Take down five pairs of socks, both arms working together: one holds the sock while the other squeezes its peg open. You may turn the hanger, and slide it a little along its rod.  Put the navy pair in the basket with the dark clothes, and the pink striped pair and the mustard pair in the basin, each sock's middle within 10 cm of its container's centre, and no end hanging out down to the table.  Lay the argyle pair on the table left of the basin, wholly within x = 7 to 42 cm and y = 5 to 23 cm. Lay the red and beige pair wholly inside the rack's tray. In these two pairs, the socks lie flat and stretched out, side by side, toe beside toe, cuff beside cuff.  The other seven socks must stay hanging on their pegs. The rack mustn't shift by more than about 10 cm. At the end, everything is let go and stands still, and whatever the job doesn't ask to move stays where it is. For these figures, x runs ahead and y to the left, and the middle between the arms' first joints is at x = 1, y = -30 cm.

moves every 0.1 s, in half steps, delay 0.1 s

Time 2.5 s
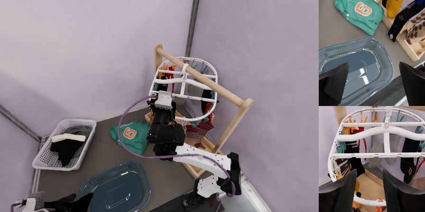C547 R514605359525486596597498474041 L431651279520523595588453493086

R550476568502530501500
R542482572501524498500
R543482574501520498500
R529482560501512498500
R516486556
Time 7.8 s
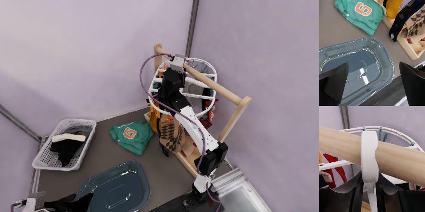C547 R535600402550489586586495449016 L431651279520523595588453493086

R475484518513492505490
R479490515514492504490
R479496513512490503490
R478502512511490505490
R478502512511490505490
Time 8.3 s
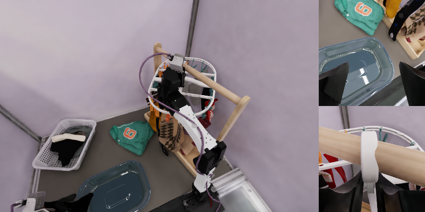C547 R534600403551489585586495448016 L431651279520523595588453493086

R478502512511490505490
R478502512509490504490
R478502512509490504490
R478502512509490504490
R478504512509490504490
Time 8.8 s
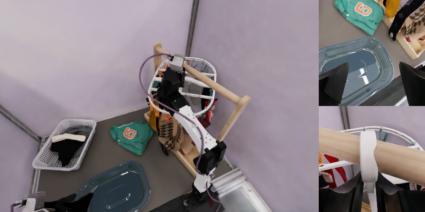C547 R534600403551488585585496448016 L431651279520523595588453493086

R478504512509490504490
R478502512509490504490
R478502512507490503490
R479502513507490503490
R482502512506492502490
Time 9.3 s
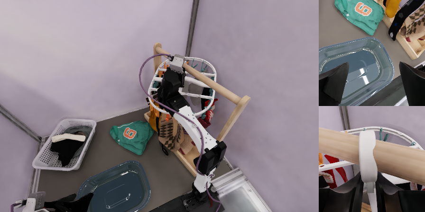C547 R534600403551487585585497448016 L431651279520523595588453493086

R482504512506492502490
R482504512506490502525
R482504512506492502525
R482502512504492502523
R495502502
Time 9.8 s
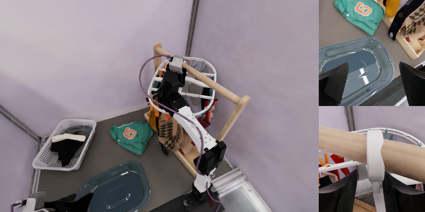C547 R532600405547485587588500453039 L431651279520523595588453493086

hold
hold
hold
hold
hold
R487504473
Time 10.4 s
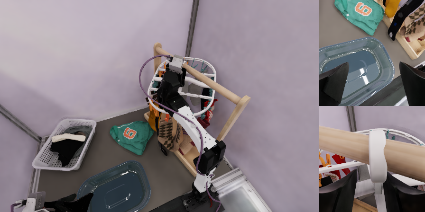C547 R532600405547485587588500452039 L431651279520523595588453493086

R472508447
R459510422
R464506424
R467496417
R478496413
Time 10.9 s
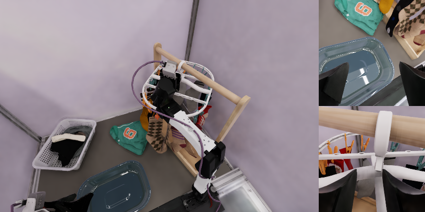C547 R522603397544485589590499455040 L431651279520523595588453493086

R491496401500508500500
R507484410503510503500
R512478408504506506500
R513480406501504507500
R502488397500498506500
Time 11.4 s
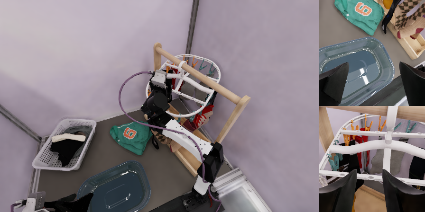C547 R513605384542484589590498457040 L431651279520523595588453493086

R506488414
R509494415497494503500
R511500416496488500500
R501508409494480498500
R501512403496474498500
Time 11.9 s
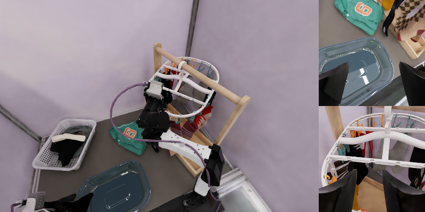C547 R506606369532484593595499468040 L431651279520523595588453493086

R511518407496474498500
R519516434496482498500
R523522440494482498500
R525532441495480496500
R521546429494474493500 L510496513511504509494
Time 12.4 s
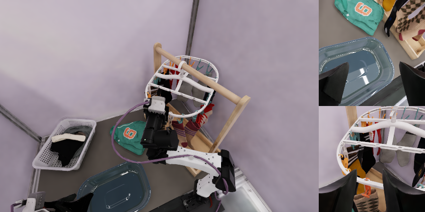C547 R505610355515484597599499484040 L431651279520523595588453493086

R521548424495470496500 L522492526524510516494
R537544437497468501500 L529488540533514525491
R551544450499468502500 L520476550543508527495
R573538470502466505500 L512462550550502525491
R579530483506464507500 L515454547551506523494
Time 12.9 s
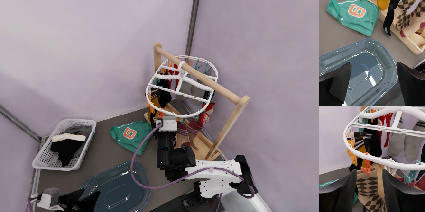C547 R511618343497485599600501504040 L437654284528518594591464480076

R557528493508466501500 L513454536544506518500
R545536497510462496500 L510452532545506517494
R540546502510460491500 L517456533542508518494
R532556502511460485500 L519466532539508516500
R540556497508454490505 L522466531538510518494
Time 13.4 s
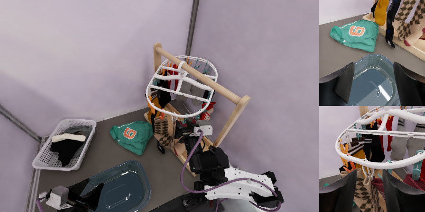C547 R530618342483475595597512521040 L440651290531502595593481470066

R531558493504450491505 L524466530538512518495
R515562491499446491500 L523466527536512517500
R479564483492442492500 L516470518530510512500
R459558479489440495500 L509470510523506507500
R472550473491442501500 L504474502516504502500
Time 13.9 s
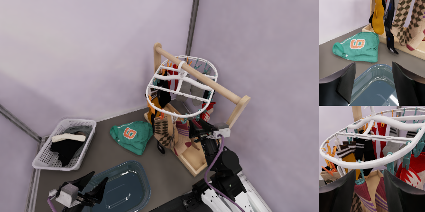C547 R544622345475468592596507528044 L444649296537491592593496462061

R479538467495442502500 L502480501513502501500
R480526466498442504500 L500488500509502499500
R477514462504444502500 L500490500506502500500
R468506458504448495500 L500494500
R456500460504452491500 L500494500
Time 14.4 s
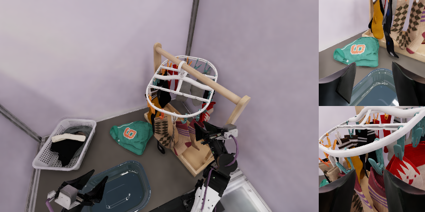C547 R550628346467468589591513539044 L444647296538487591592498461061

R463496465506462492500
R483498473507476494500
R497498481507484499500
R496496483508488501500
R490494483509492499500
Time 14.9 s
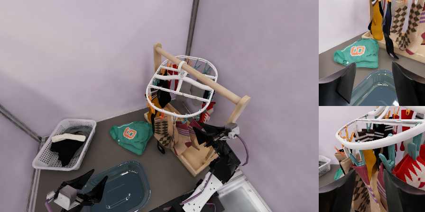C547 R548629344448470580581512557044 L444647296539486591592499461061

R487494484509498499500
R490492487508500501500
R498494495505502504500
R503494497503504508500
R506496500503504508500
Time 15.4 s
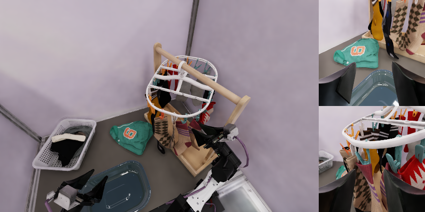C547 R546629341444470577580507560044 L444647296539486591592499461061

R506494500503504508500
R504492502503502508500
R504490502504502506500
R506492502504502506500
R506494502
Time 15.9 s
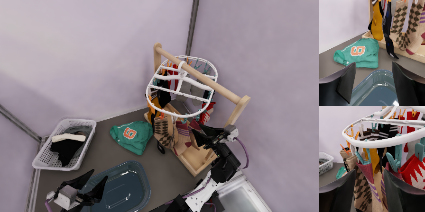C547 R546629341446468578580508559044 L444647296539486591592499461061

R506498502
R503500503
hold
hold
hold
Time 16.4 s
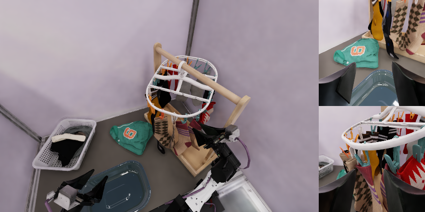C547 R547628341447466578580510559044 L444647296539486591592499461061

hold
hold
hold
hold
hold
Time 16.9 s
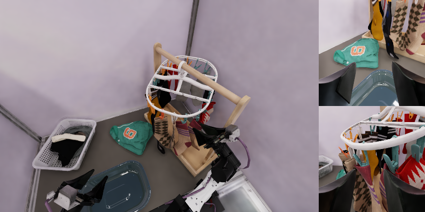C547 R547628342448466578581509558044 L444647296539486591592499461061

R492502499 L515500526505498498500
R485504500 L531500550513498495500
R478504502498502499500 L545498573518500492500
R488504504 L537494557518500494500
R495506511497506501500 L535470551525500491500
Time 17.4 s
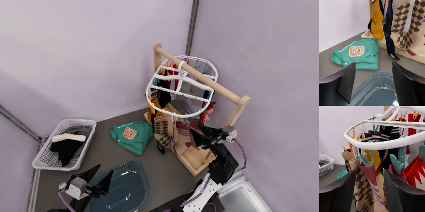C547 R542629340445467577580507560044 L449653306539489592592499461061

R502504516497508503500 L538454550533500488500
R491500511 L548450561537500485500
R490492504 L537466546529500488500
R490488502504506495500 L541472541527502487500
R488486502504508495500 L544456534530506484500
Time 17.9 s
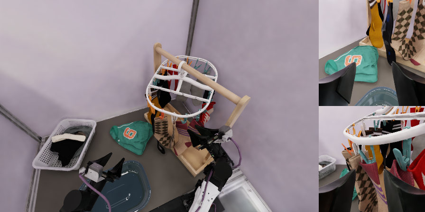C547 R542633343448468579581513558044 L456654318538481590592500461061

R477484497507504494500 L558452543533508483500
R473480502508504492500 L572466545530514486500
R478482510508508492500 L580452536533518483500
R482482518508510492500 L584434528537522479500
R487480527509512493500 L590434522535526478500
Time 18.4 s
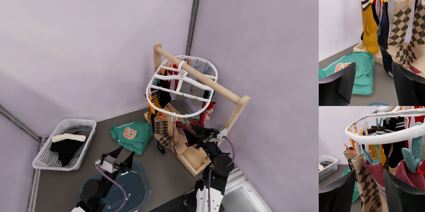C547 R536634344446469578579514560044 L468659329542474587590499456061

R492474534509512493500 L594442519533530479500
R495470539511512494500 L597448517531532478500
R498464525513510495500 L572448504527526483500
R493454517517506496500 L573452502525526482500
R489446511519504497500 L576454504525528482500
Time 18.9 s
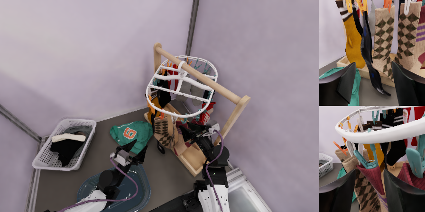C547 R534638352450473582582515555044 L482659336551464578584499445061

R481442514519500497500 L593460515523530481500
R484442508519498497500 L576472505519526486500
R492440499520500498500 L575474503517526485500
R496436488524498499500 L579468503520528484500
R494432482525496502500 L594470513520530482500
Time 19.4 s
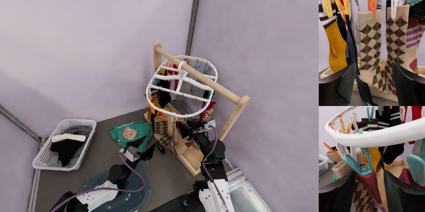C547 R533639356451476584584515553044 L495659342557455569576498435061

R491432479525494502500 L576478504516526487500
R467432480524504499500 L548478488512518492500
R443438481522514500500 L523468477509512493500
R433454489518524499500 L516460476510510491500
R461478510509540499500 L516462478509508493500
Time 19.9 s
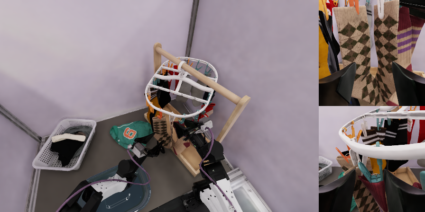C547 R521632350446469578580511559044 L503661345561452563571499430061

R495488533504552500500 L515464480509508493500
R520486534504548502500 L511468483508506492500
R520476526507538505500 L507474488507504494500
R517470516510530508500 L500484494
R504466510511522509500 L498490499
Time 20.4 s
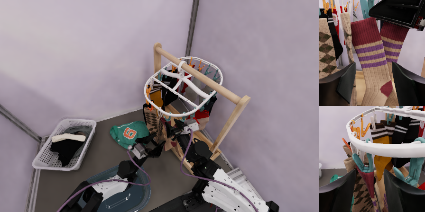C547 R518634355463472589591508540044 L505657343562448559569499427061

R491472505510516508500 L497496501
R493474506508514506500 L497496501
R491474505508512508500
R490474502508510508500
R493474501508508508500
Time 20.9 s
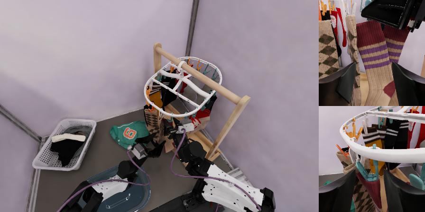C547 R515634356471471591594507532044 L505656343562448559568499427061

R496472498508504508500
R503470497508502508500
R502470496508498508500
R498472495508496508500
R496476494506494507500
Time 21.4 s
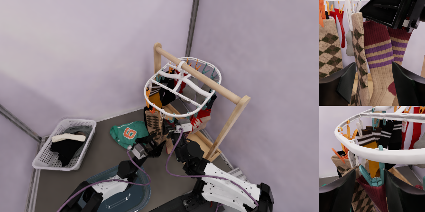C547 R515633357475470592596508528044 L505656343562447558568499427061

R496480494507494505500
R493486495505494504500
R493492497504494502500 L501504503
R493496497 L501504503
R494500498 L501504503
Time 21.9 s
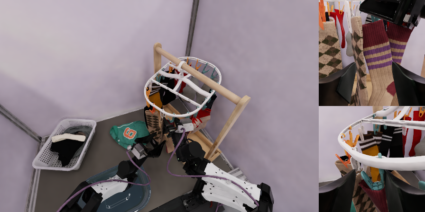C547 R515631356475467591595509530044 L505656343562447558568499427061

L501504503
L502504501
hold
hold
R502504501
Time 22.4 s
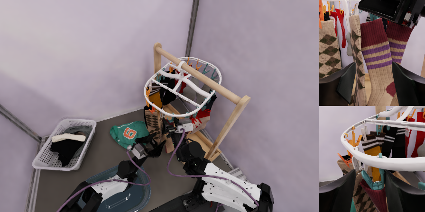C547 R515630356473467590595509531044 L505656343562448559568499427061

R502504501
R502504501
R501504503
R499504502
R499504502
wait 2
L528512505500498500500
L554524510500496500500
L560530512499494502500
L567550532494492504500
L557552552491492505500
L540542556494490504500
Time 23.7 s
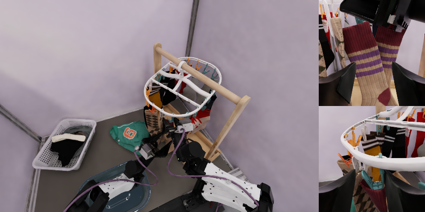C547 R514630356473467590595509531044 L514655343561445556568500426061

L535540551491492505500
L532542542491494505500
L535540541491496505500
L535542536493496506500
L530548532491498507500
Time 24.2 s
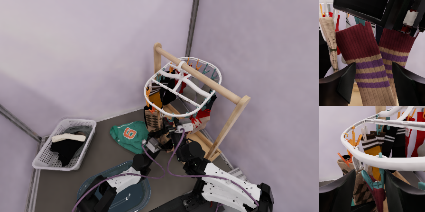C547 R514630356473467590595509531044 L521654351559444558570500428061

L523548523491498507500
L515546515491498507500
L511544511493498506500
L511542511494498504500
L509540510494498504460
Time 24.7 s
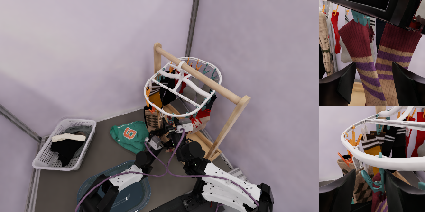C547 R514631356473467590595509531044 L522655353560445558570500428061

L510538508494498504460
L508534508496498505460
L507522503497498503478
L504512500499500502483
L506506496499502502495
